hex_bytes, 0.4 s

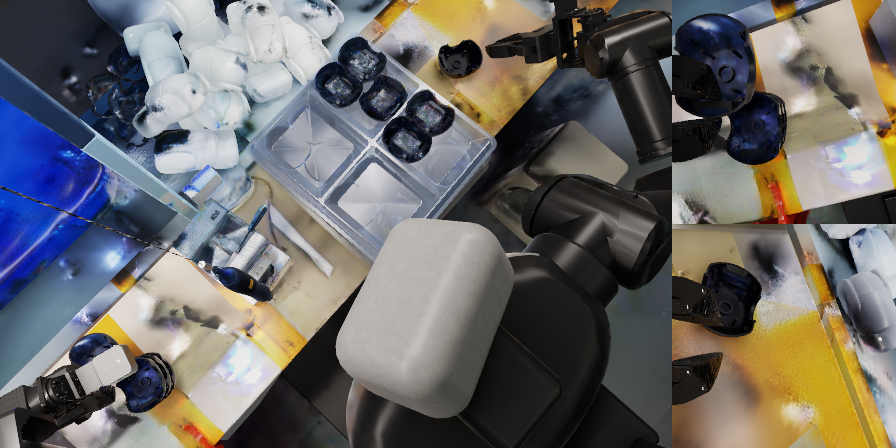R 359 1035 601, -46 78 41, 83 22 51, 27. L -413 932 -120, -1 100 1, 50 1 -87, 16. Camera 1112, 0 98 18, 100 0 0

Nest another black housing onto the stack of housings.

7EF7FB8387D67DC7F3B72822880805800800800FFF
